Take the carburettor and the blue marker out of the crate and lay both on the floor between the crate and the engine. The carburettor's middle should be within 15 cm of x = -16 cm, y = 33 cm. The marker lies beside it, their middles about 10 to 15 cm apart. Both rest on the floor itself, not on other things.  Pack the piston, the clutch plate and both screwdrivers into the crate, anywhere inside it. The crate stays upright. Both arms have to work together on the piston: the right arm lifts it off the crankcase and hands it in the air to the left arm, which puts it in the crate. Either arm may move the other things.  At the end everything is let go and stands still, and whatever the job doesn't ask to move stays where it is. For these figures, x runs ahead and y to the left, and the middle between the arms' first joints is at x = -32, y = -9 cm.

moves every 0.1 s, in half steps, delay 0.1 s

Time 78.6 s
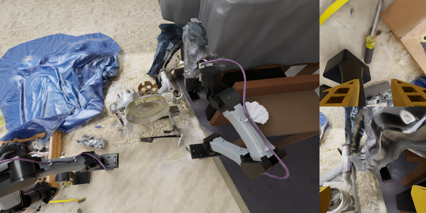C562 R541648369488554584599500514093 L346741251497594533412481544034

L495486488498498520500
L497486490498498520500
L494486489498498520500
L487482487498498520500
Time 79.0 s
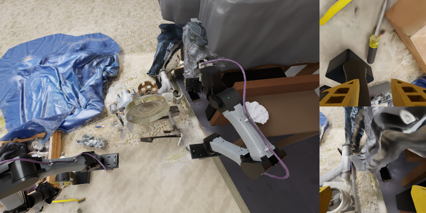C562 R541648369488554584599500514093 L348741251495594533412480543034

L481480490497500518500
L481480490497500518500
L481480490498498517500
L482482491498498517500
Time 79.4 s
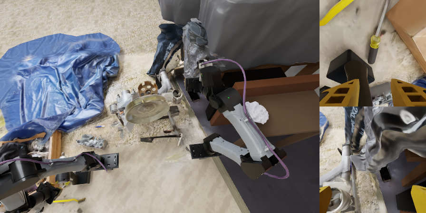C562 R541648369488554584599500514093 L348741250494594533412479543034

L484484493499498514500
L489492496499500508500
L494498499
hold
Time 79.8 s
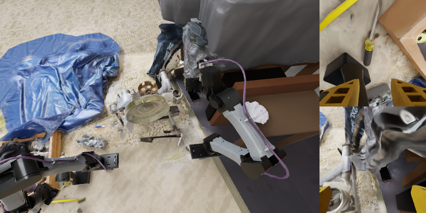C562 R541648369488554584599500514093 L346739249488594532413474543034

hold
hold
hold
L504512505500500500500
L506524508498502501500
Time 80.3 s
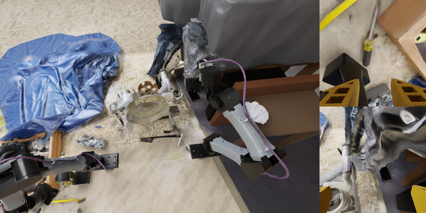C562 R541648369488554584599500514093 L346739249487594532414474543034

L507538512497504503500
L503546513495504504500
L499554514495506504500
L497562515497506503500
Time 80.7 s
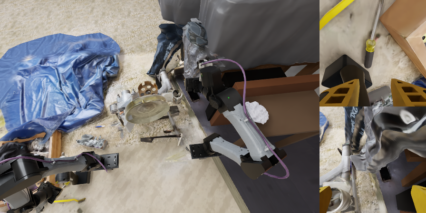C562 R541648369488554584599500514093 L348743251485594531414472544034

L497566518497506503500
L495566522496506501500
L492568522496506501500
L490566519
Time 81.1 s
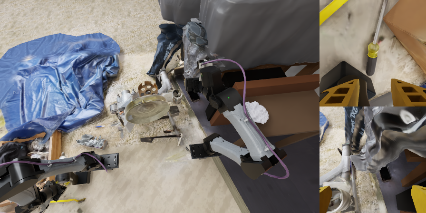C562 R541648369488554584599500514093 L348751253484594530416472546034

L493554514
L495546512
L495542512
L497542513
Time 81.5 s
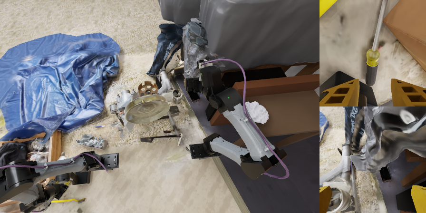C562 R541648369488554584599500514093 L346757254483594529418471549034

L501540514501496494500
L502532512501496494500
L500530513
L503532516501498494500
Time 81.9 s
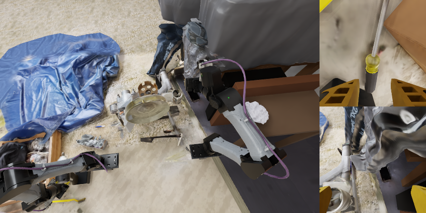C562 R541648369488554584599500514093 L345760255482594528418470549034

L504536517502498493500
L505534516502498493500
L506528513502496493500
L505522512502496493500
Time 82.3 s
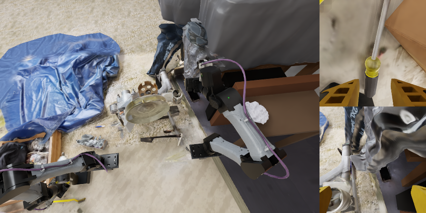C562 R541648369488554584599500514093 L345763256482594528418470549034

L505518512502498493500
L507518512502498493500
L507518512502498493500
L507518512502498493500
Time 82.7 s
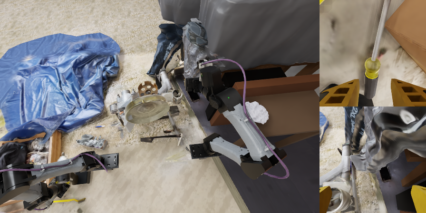C562 R541648369488554584599500514093 L345763256482594528418470549034

L506516511502498493500
L503508503
L497504497
hold
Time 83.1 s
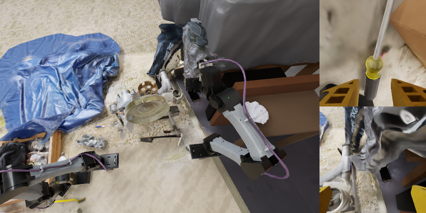C562 R541648369488554584599500514093 L346765257484594529417471548034

hold
hold
hold
hold
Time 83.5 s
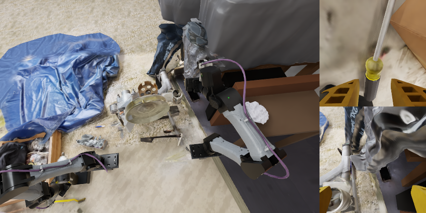C562 R541648369488554584599500514093 L346765257484594529417472547034

hold
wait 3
L503504503
L501510504
L499518506
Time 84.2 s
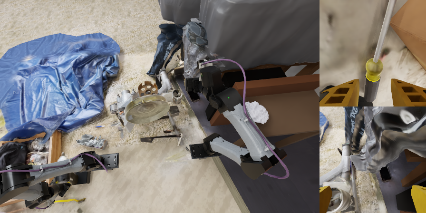C562 R541648369488554584599500514093 L346766257485595529416472547034

L495520504
L495522507
L496522508
L498520510
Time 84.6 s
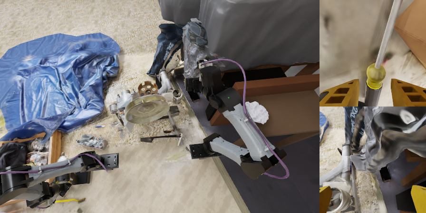C562 R541648369488554584599500514093 L345769257485595528417473548034

L499520511
L502514512
L505508512
L506504513
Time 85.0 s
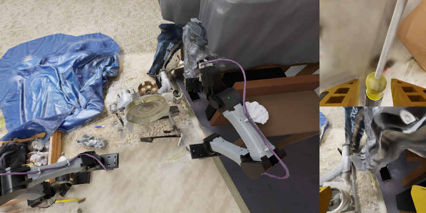C562 R541648369488554584599500514093 L344771257485595527417473549034

L506502513
L506504513
L507504512
L507502512506498501466
L507502512504500499466
L509500511504500499478
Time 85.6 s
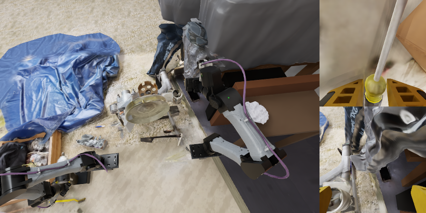C562 R541648369488554584599500514093 L344771257484595527417473548024

L509500511504500499478
L508500509503500500478
L504488505
L503478503
L504466499504498499490
L505454496
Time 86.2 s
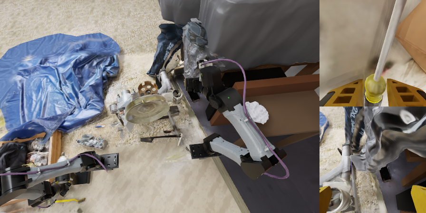C562 R541648369488554584599500514093 L344771257483595527417472548024

L504444492503492497490
L501438486503486497490
L499436480502482496490
L496434473500480497490
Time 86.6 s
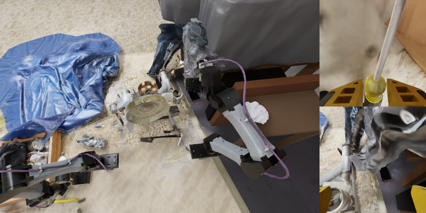C562 R541648369488554584599500514093 L344766258483594528416471546024

L491428466499482498490
L484422459497486503490
L479420455495490504490
L473420455494494505490
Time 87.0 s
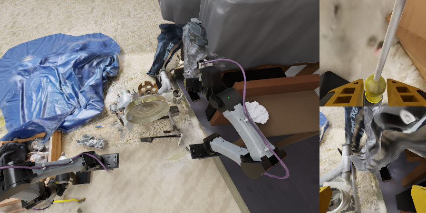C562 R541648369488554584599500514093 L346759257485594530412473539024

L470436457492496506490
L473450460492496506490
L478462467492496506490
L478466467491496508490
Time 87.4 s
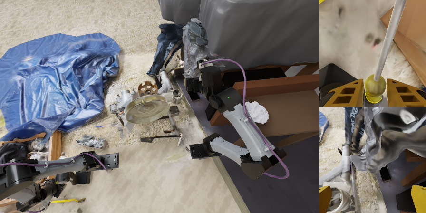C562 R541648369488554584599500514093 L345754256486594530411474538024

L474468462490498510490
L471468462490498510490
L474470465490498510490
L481480477491500508490
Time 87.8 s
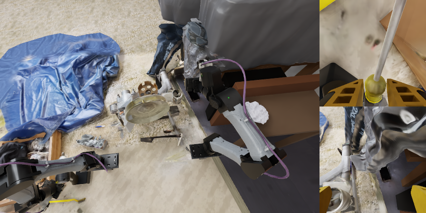C562 R541648369488554584599500514093 L344752254484594529411473536024

L495492491
L502502496
L504504499
L503504497
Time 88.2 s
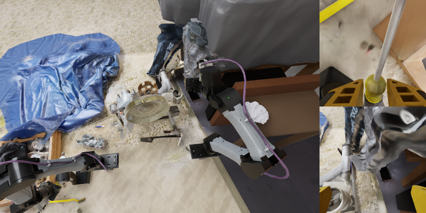C562 R541648369488554584599500514093 L341750252481594527411471537024

L503504497
L502504499
hold
hold
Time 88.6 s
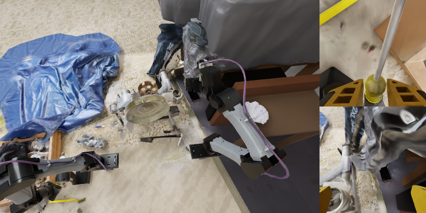C562 R541648369488554584599500514093 L342750252481595526411472537024

hold
hold
L493482501501506502490
L486464501503510500490
L476440502500516500490
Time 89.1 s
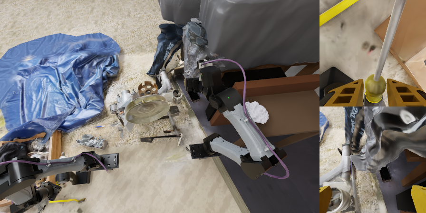C562 R541648369488554584599500514093 L342749251482595526412473538024

L466420502498522501490
L459414507493528501490
L457418514489536496490
L460438517485540491490
